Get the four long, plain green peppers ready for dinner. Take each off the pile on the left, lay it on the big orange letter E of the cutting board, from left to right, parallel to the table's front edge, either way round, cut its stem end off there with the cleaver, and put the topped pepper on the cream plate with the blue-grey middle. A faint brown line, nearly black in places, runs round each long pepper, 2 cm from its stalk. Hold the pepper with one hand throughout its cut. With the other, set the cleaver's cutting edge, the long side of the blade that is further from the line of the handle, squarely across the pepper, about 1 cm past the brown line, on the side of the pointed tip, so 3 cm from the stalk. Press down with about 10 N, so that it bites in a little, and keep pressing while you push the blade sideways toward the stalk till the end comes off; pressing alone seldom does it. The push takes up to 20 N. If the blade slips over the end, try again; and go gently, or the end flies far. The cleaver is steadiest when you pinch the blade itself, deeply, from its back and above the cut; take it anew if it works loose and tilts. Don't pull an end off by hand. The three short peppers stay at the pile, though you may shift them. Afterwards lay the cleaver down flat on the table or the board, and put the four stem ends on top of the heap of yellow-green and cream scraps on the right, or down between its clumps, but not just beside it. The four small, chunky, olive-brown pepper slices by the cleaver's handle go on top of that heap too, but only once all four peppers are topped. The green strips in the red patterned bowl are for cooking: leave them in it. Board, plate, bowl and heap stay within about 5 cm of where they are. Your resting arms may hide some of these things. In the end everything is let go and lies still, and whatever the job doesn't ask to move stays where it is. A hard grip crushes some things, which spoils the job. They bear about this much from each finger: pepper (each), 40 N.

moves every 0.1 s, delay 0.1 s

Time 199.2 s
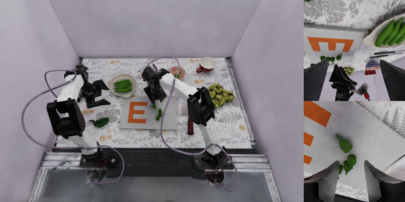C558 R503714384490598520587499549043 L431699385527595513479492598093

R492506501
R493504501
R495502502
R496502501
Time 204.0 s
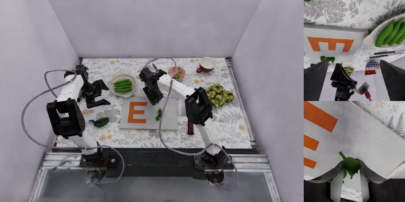C558 R500715384490597522588498548026 L431699385527595513479492598093

R500503500
R500503500
R500503500
R501503500
R500503500
R500503500
R500503500
R514498503500503499500
R528493505501507499500
R534491505501508499500
R543486508502511500500
R544483511503512501500
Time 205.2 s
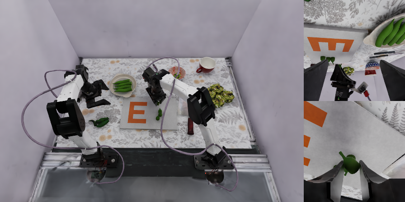C558 R506714384492598520589498545026 L431699385527595513479492598093

R540486509503511501500
R541490510503511501500
R542493510503511500500
R541495509503510500500
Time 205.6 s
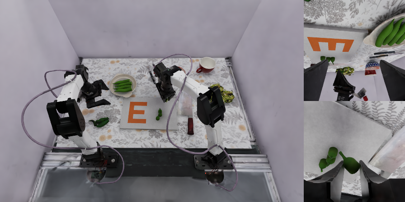C558 R518710386493597523594499535026 L431699385527595513479492598093

R544495510503510500500
R545496510503510500500
R545497510503510499500
R546498510503509499500
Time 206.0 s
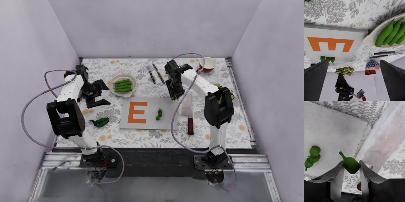C558 R531708388495597524597499523026 L431699385527595513479492598093

R547499510503509499500
R545500509503508499500
R547500509503508499500
R547500509503508499500
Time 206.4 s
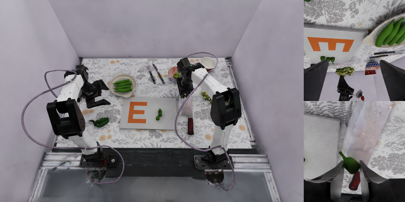C558 R545707390498597526599499512026 L431699385527595513479492598093

R545501508503507499500
R545501508503508499500
R545501508503507499500
R544501508503507499500
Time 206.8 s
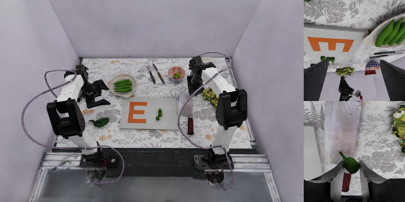C558 R559707392501596528600499501026 L431699385527595513479492598093

R546500508503507499500
R546500508502508499500
R544500507502507499500
R544500508502507500500
